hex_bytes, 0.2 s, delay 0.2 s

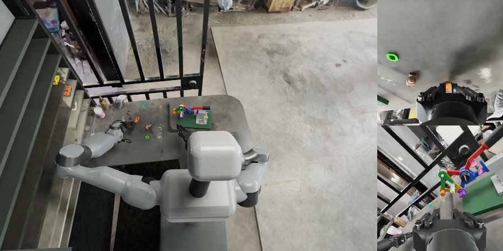R -62 1144 642, -41 34 85, 74 66 10, 26. L -380 1255 728, 20 73 66, -96 0 29, 13. Camera 1283, 0 87 49, 100 0 0

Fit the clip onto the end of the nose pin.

800800800800800800B327E88017F0800800800FFF
